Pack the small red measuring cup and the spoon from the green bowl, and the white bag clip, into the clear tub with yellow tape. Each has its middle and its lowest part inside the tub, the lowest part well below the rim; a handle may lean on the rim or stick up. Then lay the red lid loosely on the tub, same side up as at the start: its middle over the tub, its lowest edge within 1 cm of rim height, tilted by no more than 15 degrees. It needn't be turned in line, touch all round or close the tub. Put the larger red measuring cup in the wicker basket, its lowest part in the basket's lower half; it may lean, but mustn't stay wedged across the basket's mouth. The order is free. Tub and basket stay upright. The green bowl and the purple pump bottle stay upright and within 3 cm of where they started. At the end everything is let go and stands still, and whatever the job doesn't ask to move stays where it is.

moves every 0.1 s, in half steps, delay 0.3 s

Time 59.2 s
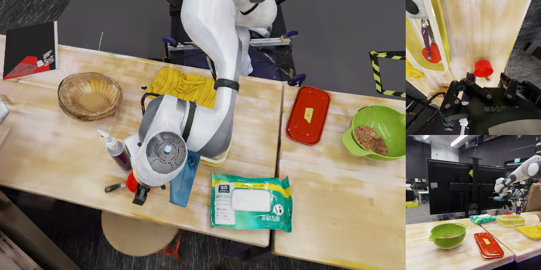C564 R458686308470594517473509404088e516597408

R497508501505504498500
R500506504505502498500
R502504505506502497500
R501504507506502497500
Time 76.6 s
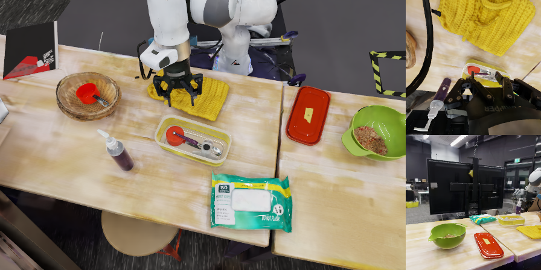C564 R486674364504597476600497502065e524585490

R589514478505512498500
R574512481504510497500
R577514480505510498495
R578518478506512497495
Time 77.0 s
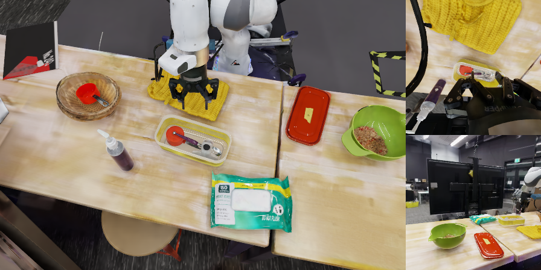C564 R497675361501598479600498496065e526585489

R588520475508514498500
R573520478508512498500
R576520477508512498500
R579518472508512498500
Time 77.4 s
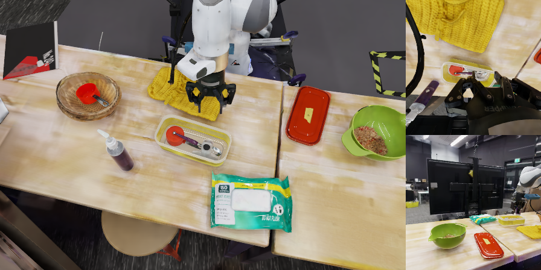C564 R509675358501598481600497491060e527584487

R588516468508514498500
R573512469505510498500
R574514467508510498495
R577516467508512498495
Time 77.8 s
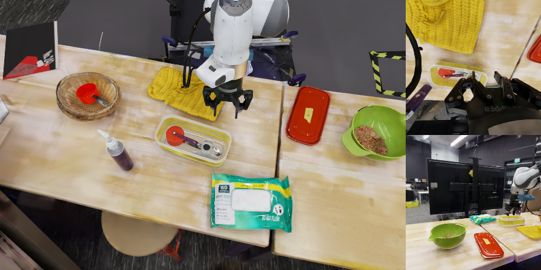C564 R521678356500599484599497486060e528582483

R587518465508514498500
R573516471508512498500
R575518470508512498500
R579520468508512498500
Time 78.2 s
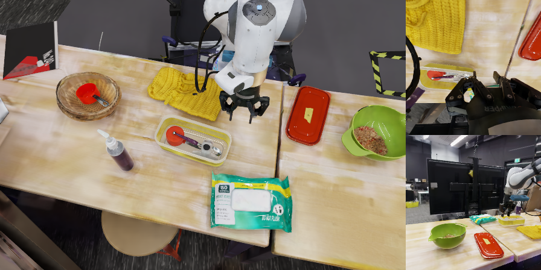C564 R532679353500599486598498481055e529581478

R589520466510512499500
R575518470508510498500
R578520469510512499495
R580522470511512497495
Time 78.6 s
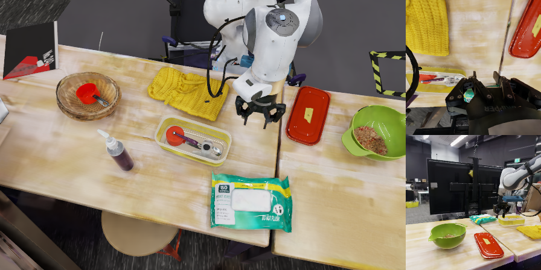C564 R543681350499599489597498476055e531580471

R590522469511514497500
R575520475510512499500
R578520474512512499500
R574520476512512499500
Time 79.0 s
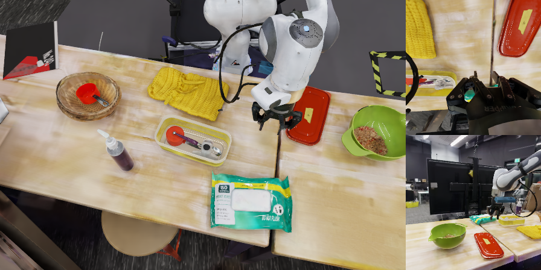C564 R555683346500600492596498471050e532579464

R571518477512510499500
R564518478510510499500
R551516482510508499500
R542514486510508499500
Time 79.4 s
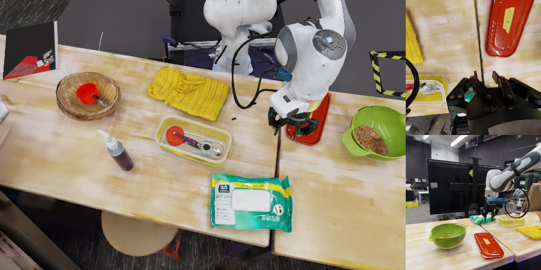C564 R566685343500600494594498466050e534578456

R535512489509506500500
R530510491507506499500
R529508493507506499500
R526508494507506499500
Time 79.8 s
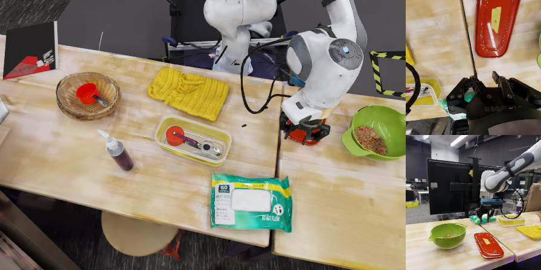C564 R572687341500600496593499464050e536579451

R523508494506506501500
R523508494506504501500
R520508497506504501500
R513508498506504501500
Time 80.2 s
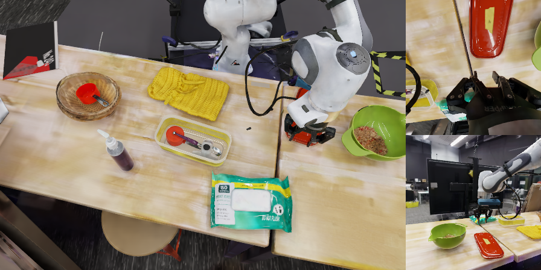C564 R576687340501600497593498462050e536579448

R507508499506502501500
R504506500
R504506500
R504504500
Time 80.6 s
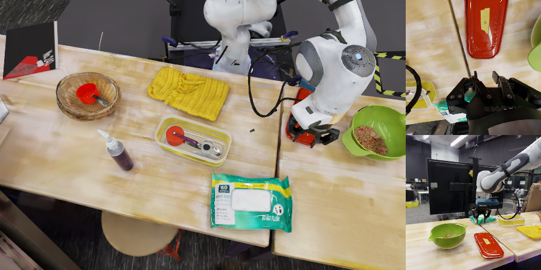C564 R578688340501600498592499461050e537579446

R503504499
R501504498
hold
hold
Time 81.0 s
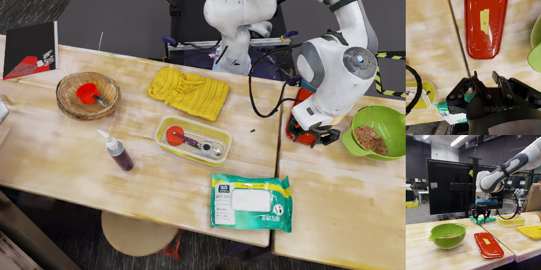C564 R578688340500600500592499461050e537580445

hold
hold
hold
hold
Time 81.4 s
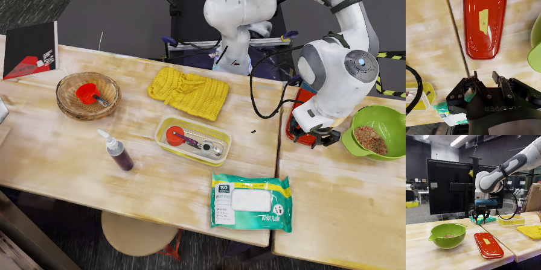C564 R578689340500600501592500461050e537580444

hold
R500520504
R501542507
R501572510
R502594508
R502586505
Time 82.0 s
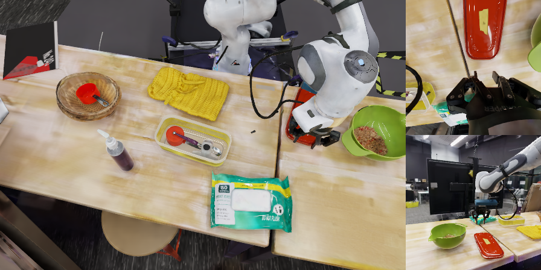C564 R578689340500600501592500461050e537580443

R511564526
R520538547
R517516544493500501500
R521504550493500501500
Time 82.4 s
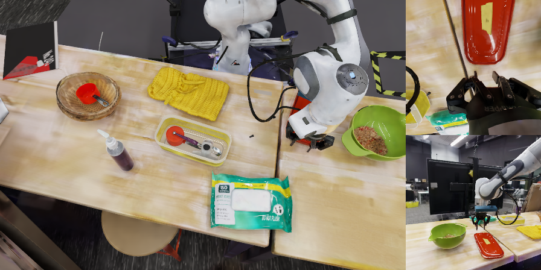C564 R579701342500600503592501461050e538581440

R515496551493502501500
R514496551494502499500
R511496547492500498500
R509498541492500498500
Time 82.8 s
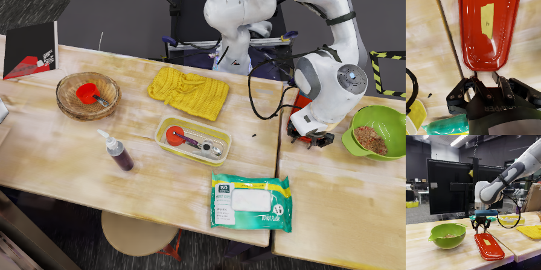C564 R583704348500600503592502461050e539580441

R510498537493502496500
R510498533495502497500
R509498530495502497500
R509500530495502497500
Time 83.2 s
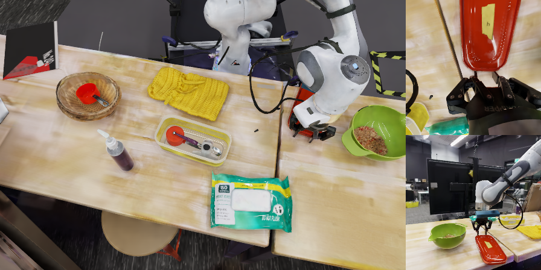C564 R584703353499600502592502461050e538580445

R509500530496502495500
R510500528496502495500
R506500522496502495500
R505500516496502495500
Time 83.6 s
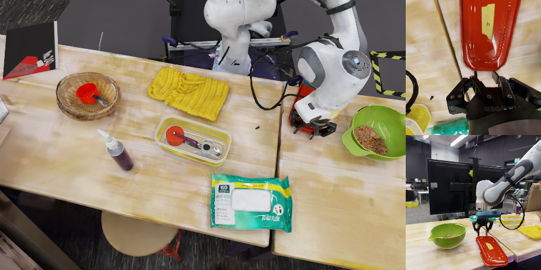C564 R585703356498600502592502461050e538579447

R503500511495502497500
R503500511495502497500
R504500509495500497500
R504500509495500497500
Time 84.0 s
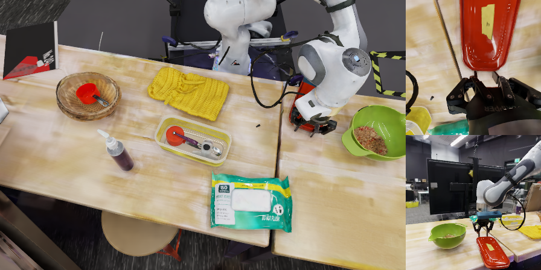C564 R586703357499600502592502461050e538579449

R501500510
R499500506
R496498503
R496500500
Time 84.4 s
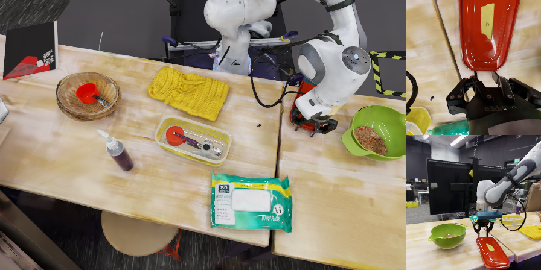C564 R587703358499600501592501461050e538579450

R497500496
R499502497
hold
hold
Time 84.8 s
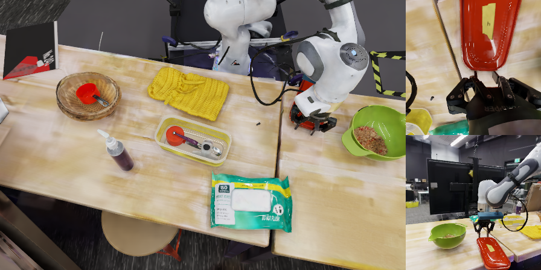C564 R586703359500600500592500460050e538579451

hold
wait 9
R502498496
R502498496
R502498496
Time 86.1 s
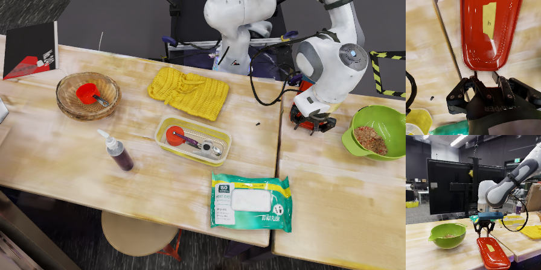C564 R586703359500600500592500461050e538579451

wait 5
R495478504498498504500
R495456509498494508500
R495444529494486519500
R493436551490478531500
R492444570483472541500
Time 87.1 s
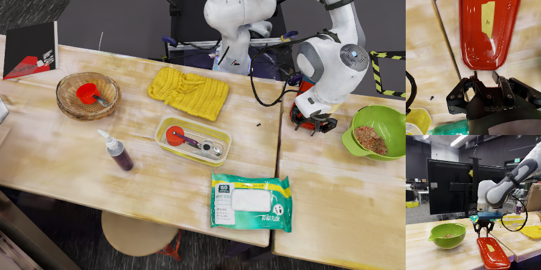C564 R587702358500600500592500461050e538579452

R490454581481472544500
R487464586480472546500
R482472588478472545500
R479474584477474547500
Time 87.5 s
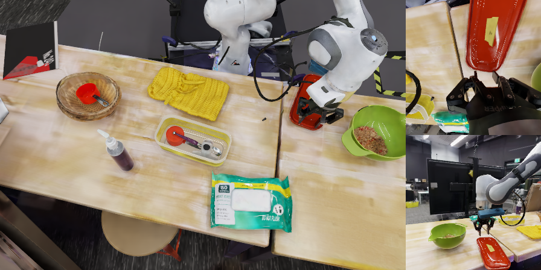C564 R589695365486599495596512475050e538579459

R477474581475474546500
R478472579475472546500
R479472577474472545500
R478470574474472545500
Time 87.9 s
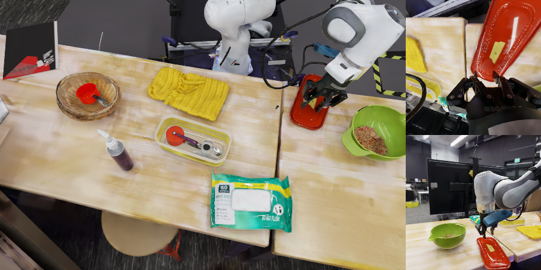C564 R590692377467593484594531489050e538579468

R480470571474472545500
R479472568474470543500
R481474565473470542500
R481476565473470542500
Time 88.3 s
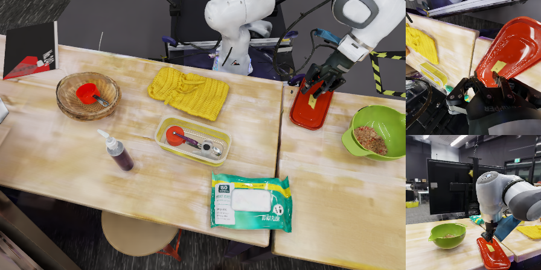C564 R590690390452583471587550500050e537581476

R482478563473470542500
R483480561473468542500
R484484559473468542500
R487492559473468542506
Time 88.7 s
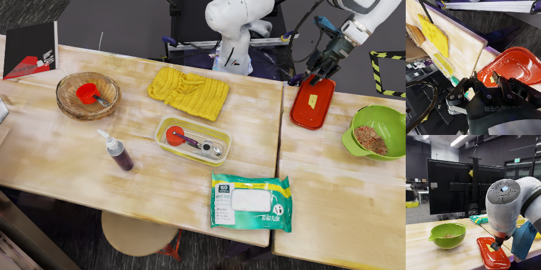C564 R590688402442569456574567509050e537582481

R488498560474468540506
R491510559474468540506
R491516559475468539500
R498524546477470538500
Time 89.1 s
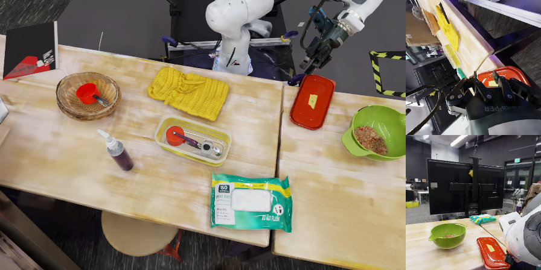C564 R589687413438552441556582513056e538582482

R507522529483476527500
R520528522489480521500
R527530517495486513500
R549544519494484519500
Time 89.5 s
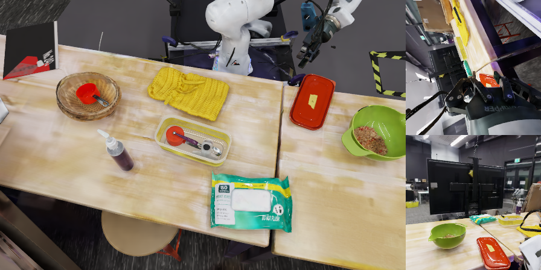C564 R587689422441530425534593510057e546582471

R566554522490478527500
R580554516487476529500
R583550511486478526500
R578540503487482520500
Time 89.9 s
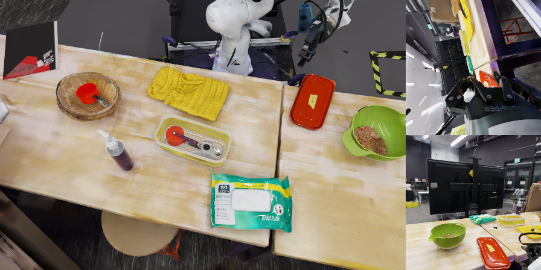C564 R591691425444522420523597510057e562586447

R569528499487484516500
R555516495488488509500
R549506494488490505500
R545500492489490503500
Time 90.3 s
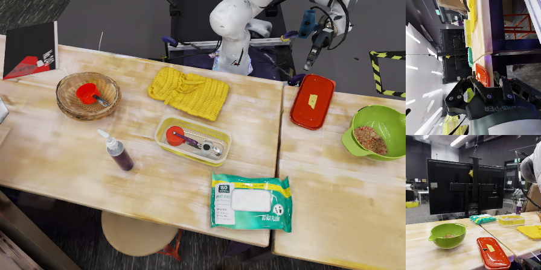C564 R600698426450512414508599509057e581599436

R541498491489490503500
R540496490489490503500
R537496490489490503500
R537496490492490502500
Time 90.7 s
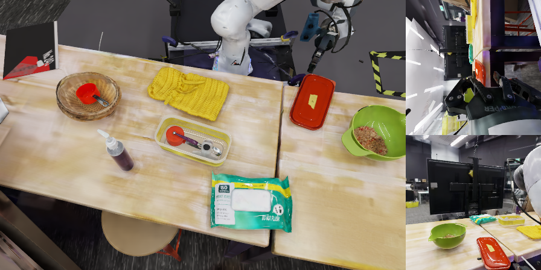C564 R605701426451509413504600508057e587605435

R537498490492490502500
R532496492490490501500
R525494491491492500500
R522492494491492500500
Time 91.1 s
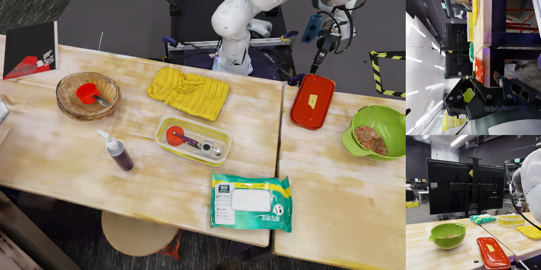C564 R608701426453507412502600507057e589607435

R520490493492492498500
R520490493492492498500
R517490493492492498500
R514490496492494498500
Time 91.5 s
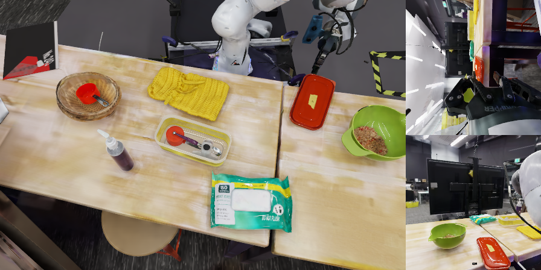C564 R609702426453506412501600507057e590608436

R508492498494496499500
R505494498
R501496498
hold
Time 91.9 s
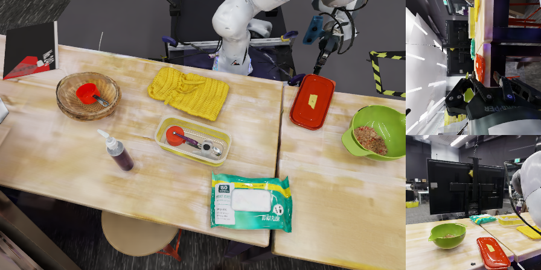C564 R611701425456504410501600504057e591608437

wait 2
R491500484
R485500469
R478502456
R472502451
R471506453
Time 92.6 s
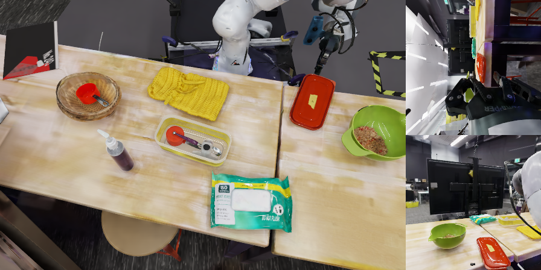C564 R611701424456502410501600502057e591608437

R474506461505498498500
R478506470507498499500
R482506474507496499500
R483506477505496498500
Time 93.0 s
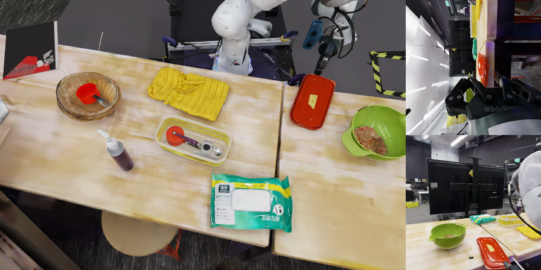C564 R608700418455501411501600500057e589606435

R485506478504496500500
R483506477
R485508481506498501500
R488508484507498499500
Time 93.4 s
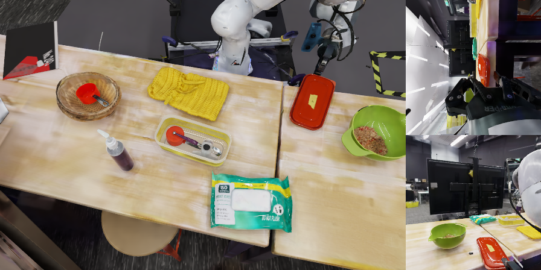C564 R607700415455501411502600501057e587605434

R490508490505498498500
R490508493505498498460
R492508493505498498460
R491510495505498498460
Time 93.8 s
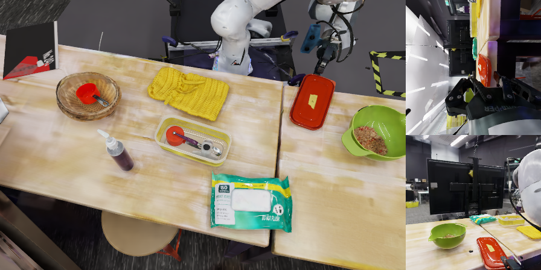C564 R606700413455501411501600501057e585604434

R494506494504498500460
R495502497502498501464
R498500499502498501474
R500500500502500501484
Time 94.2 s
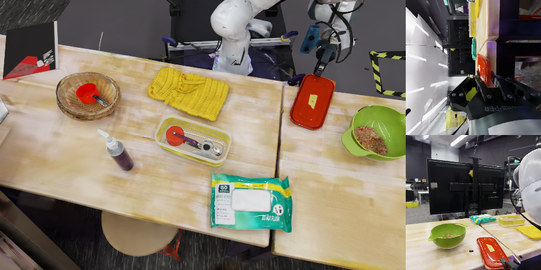C564 R605701413456503410502600502025e585603434

R501502503503500499486
R503504504503500499486
R503504504503500499486
R503504504
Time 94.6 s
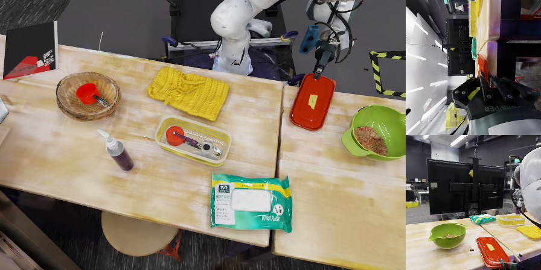C564 R605701412456503410501600502014e584602434

R501504503
R501506503
R501506503
R501506503
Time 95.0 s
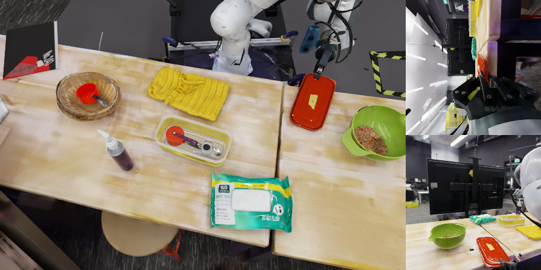C564 R605700412456503410502600503014e583602434

R501506503
R501506503
R501506503
R501506503
R501506503
R499506502
R499506502
R493482496
R490460490500504500490
R469432469500510500490
R450410450497514501490
R424394427496522500490
R404384412493526501490
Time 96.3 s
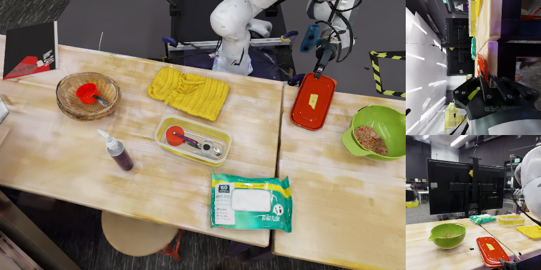C564 R605699412456505410501600505014e580599434

R420402434490520501490
R422406442487518502490
R426414451486516504490
R422416447486518504490
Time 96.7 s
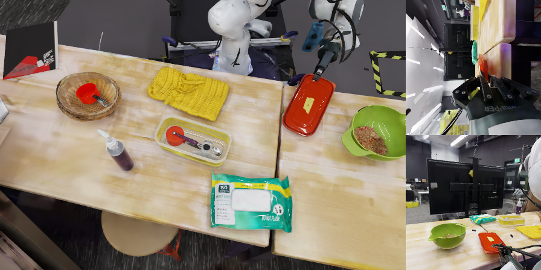C564 R597690400447509415503600508013e568590437

R434426458487516502490
R428426457487518502490
R423426454489520503490
R415424447489524503490
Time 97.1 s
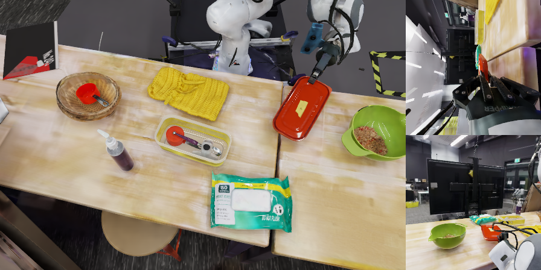C564 R589684392443507418502600507013e558584445

R425432457490520501490
R423434458488522501490
R418436458488522501490
R409436453490524501490
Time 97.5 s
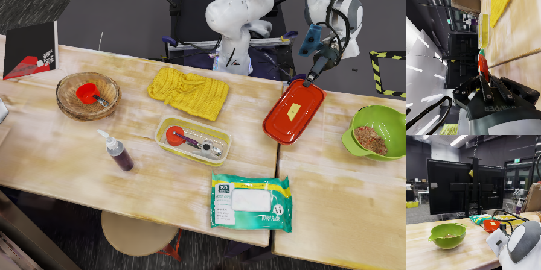C564 R581678385437506422501600507013e552581453

R422442463490520501490
R420444463490520501490
R416444462489520503490
R408444455489522503490
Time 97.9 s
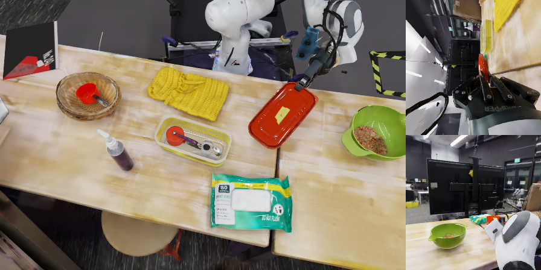C564 R572674378431506428502600506013e548580458

R422450463489518503490
R417454464491520504490
R413458467491520504490
R402460463491522504490
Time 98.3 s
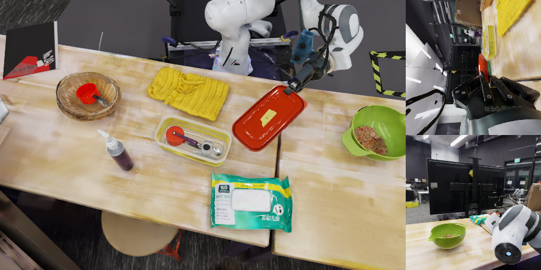C564 R561671372425506434503600505013e545580462

R418462471491518504490
R414466474491518504490
R410470477490520506490
R400472475490522506490
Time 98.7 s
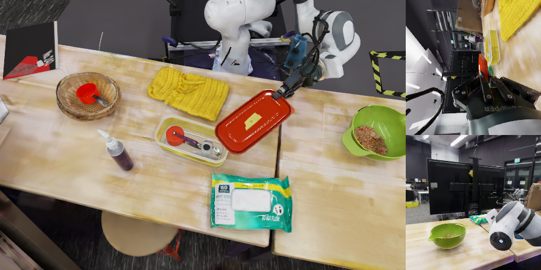C564 R551670367419505441503600505013e544579462

R415474481491518504490
R413478480491518504490
R410482481491520504490
R400484478490522506490
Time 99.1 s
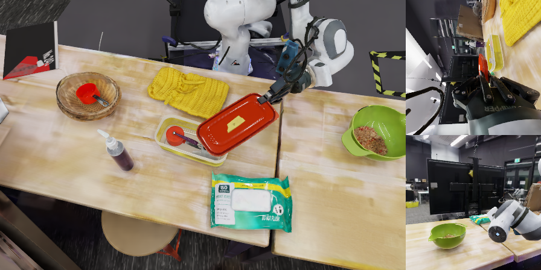C564 R539670363415505448502600505013e543579460

R396494478488522505490
R399502477488522505490
R413506480489520503490
R431516485489518503490
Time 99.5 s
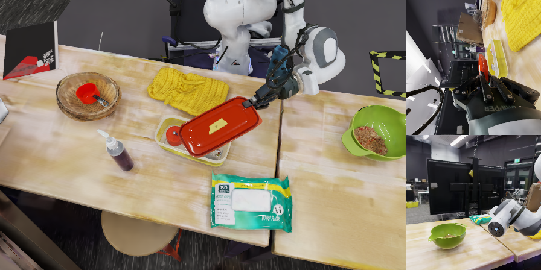C564 R527671360411504455502600505013e542579457

R448518488489514503490
R461516488488512505490
R470510488488510505490
R477504488488510505490
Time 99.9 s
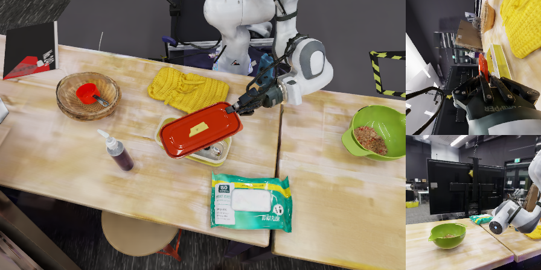C564 R516675358408504461502600505013e542579451

R482498490487508507490
R486494492487508507490
R487498495488508505490
R487502495490508506490
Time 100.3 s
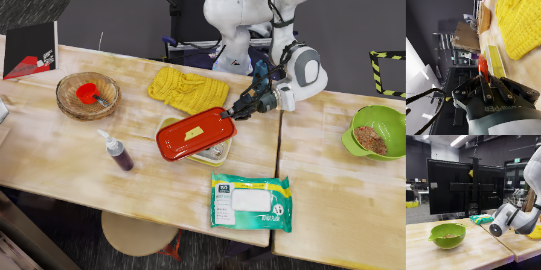C564 R514680357408505462503600505013e541580445

R488506496490508506490
R488506498491508504490
R488502498489508503490
R488500498490508501490
